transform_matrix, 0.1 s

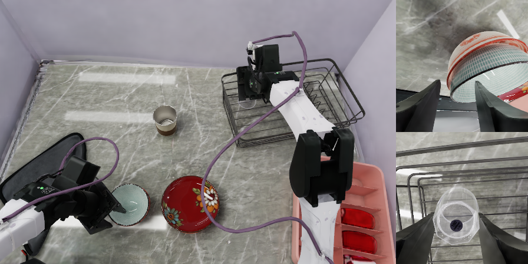R 578 -201 91, 64 12 -76, 19 -98 0, 57. L 174 177 66, 21 -20 -96, 68 -67 29, 50. Camera 4 -38 827, 49 0 -87, 3 -100 2
right matrix: 0.742 0.185 0.644 0.578 0.139 -0.983 0.122 -0.201 0.656 -0.001 -0.755 0.091; gripper: 0.057
left matrix: 0.700 0.683 0.211 0.174 0.715 -0.669 -0.204 0.177 0.002 0.294 -0.956 0.066; gripper: 0.050

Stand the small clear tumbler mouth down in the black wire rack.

right matrix: 0.765 0.183 0.618 0.572 0.138 -0.983 0.122 -0.201 0.629 -0.008 -0.777 0.080; gripper: 0.016
left matrix: 0.699 0.687 0.195 0.170 0.715 -0.668 -0.207 0.178 -0.012 0.284 -0.959 0.059
